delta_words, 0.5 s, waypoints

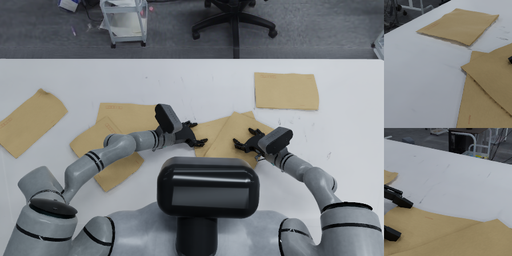R 181 924 427, -47 58 67, 82 0 58, 64. L 22 928 443, 69 60 40, 50 0 -87, 64. Camera 944, 0 89 45, 100 0 0

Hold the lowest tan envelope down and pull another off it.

R right 10 down 3 near 9 tipnear 1 L left 2 down 3 near 2 tipleft 1
